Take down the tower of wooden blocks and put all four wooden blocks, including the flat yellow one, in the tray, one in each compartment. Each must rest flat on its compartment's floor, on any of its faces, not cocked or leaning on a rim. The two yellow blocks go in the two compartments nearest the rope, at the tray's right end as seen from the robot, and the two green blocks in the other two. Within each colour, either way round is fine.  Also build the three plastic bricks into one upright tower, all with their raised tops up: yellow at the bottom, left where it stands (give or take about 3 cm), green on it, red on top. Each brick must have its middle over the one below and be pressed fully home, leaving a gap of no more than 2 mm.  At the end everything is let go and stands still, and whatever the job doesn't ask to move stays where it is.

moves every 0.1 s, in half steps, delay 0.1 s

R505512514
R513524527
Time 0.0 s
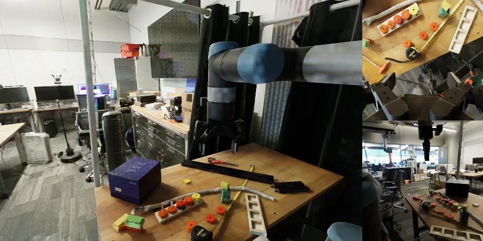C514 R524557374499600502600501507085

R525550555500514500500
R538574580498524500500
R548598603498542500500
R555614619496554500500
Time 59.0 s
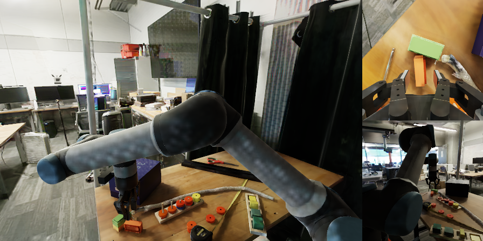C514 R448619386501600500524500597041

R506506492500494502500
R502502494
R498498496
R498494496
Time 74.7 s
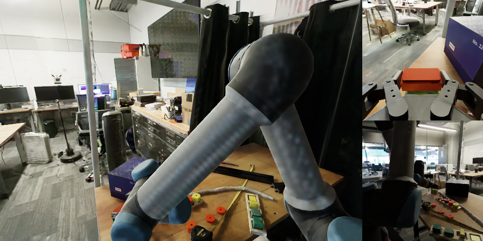C514 R439617389423542548553500584060

R610484434
R587500449
R564512464
R539516478
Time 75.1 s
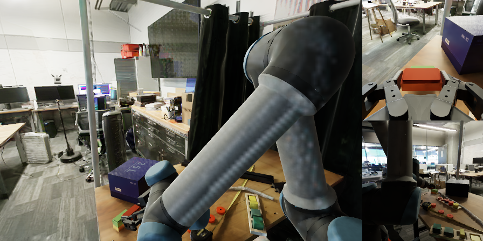C514 R451615381423542548553500585060

R521520489
R510514495
R504508498
R502504500
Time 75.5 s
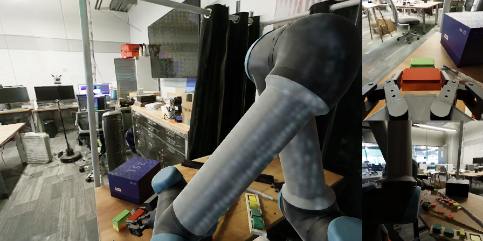C514 R454617379423542548553500585060

hold
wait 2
R483502511
R469502522
R438500543
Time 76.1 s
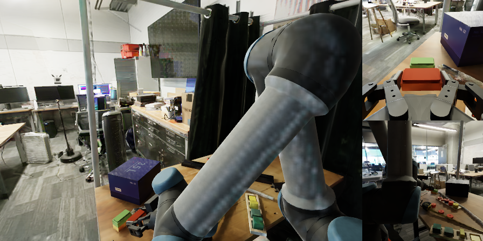C514 R454618379423542549554500584060

R412500561498502500490
R404500567
R402502569
R423508554
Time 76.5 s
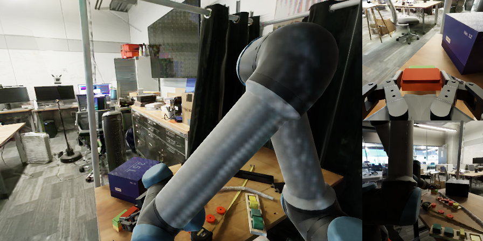C514 R446618385424542549554501584060

R444514541
R464516526
R479516517
R489514511
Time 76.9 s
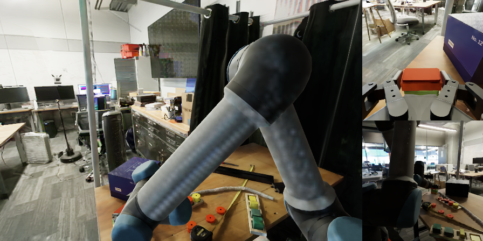C514 R438619390424543549554501584060

R494514508
R496514506
R496514504
R496514504
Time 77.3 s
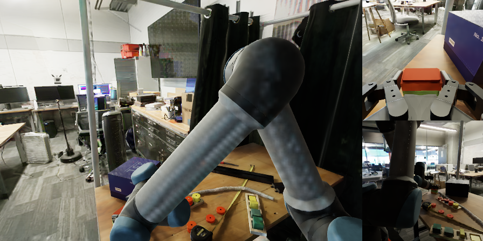C514 R437621391424542549554501584060

R498518504
R500516502
R502514502
R502508502
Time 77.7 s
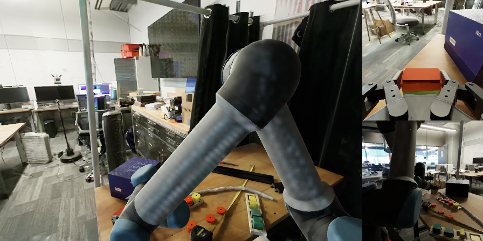C514 R437623391424542549554501584060

R502508502
R504508502
R504508502
R504508502
R504508502
R504506502498500498517
R504504502498500498517
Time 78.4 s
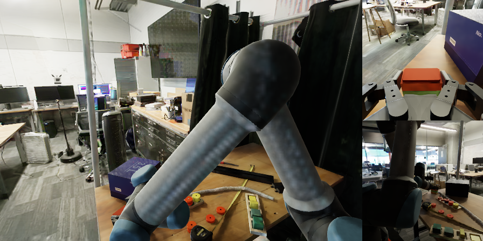C514 R437623391423542549554502584060

R504502502498500498517
R504500502498500498517
R516492495498500498517
R527484487500500498505
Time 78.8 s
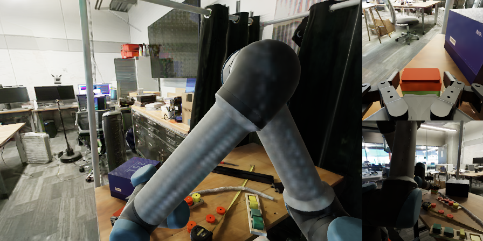C514 R437623391424542549554502584075

R550466471
R568450458
R577442452
R579438450
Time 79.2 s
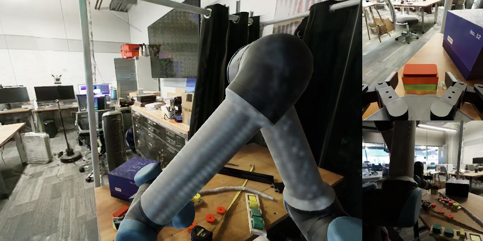C514 R442620388424543549554501584077

R566446460
R554454467
R535468478
R521478487
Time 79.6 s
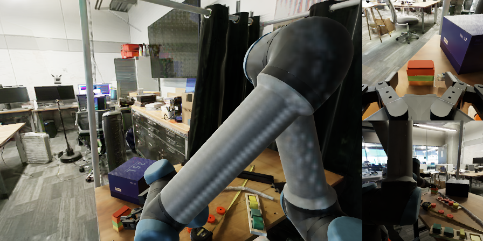C514 R450614383424543549554501584077

R510486493
R504490496
R502492498
R500494500
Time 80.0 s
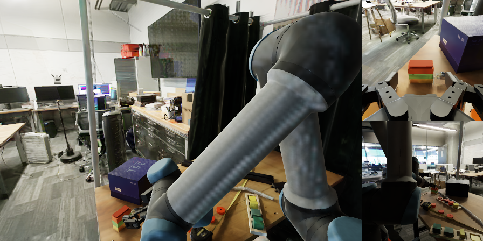C514 R452613381424543549554501584077

R500496500
hold
hold
hold
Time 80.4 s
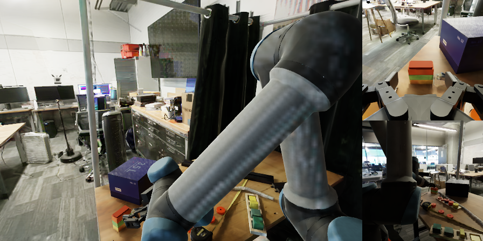C514 R452612381424543549554501584077

hold
hold
hold
hold
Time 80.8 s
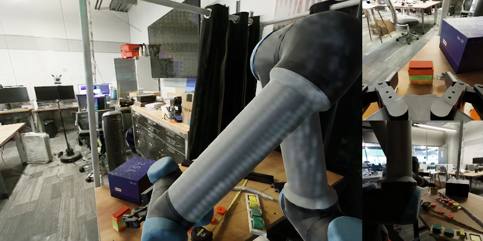C514 R452612381424543549554501584077

hold
hold
hold
hold
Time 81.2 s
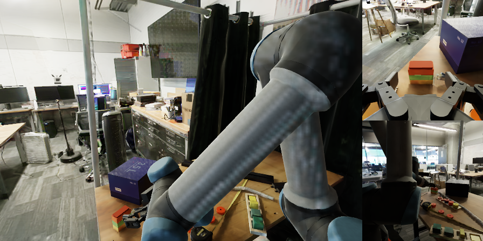C514 R452612381424543549554501584077

hold
hold
hold
hold
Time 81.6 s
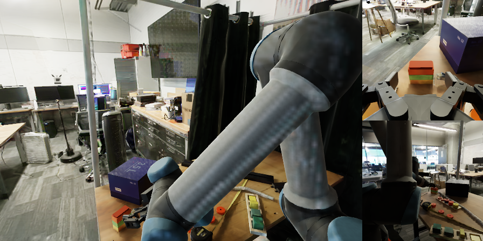C514 R452612381424543549554501584077

done
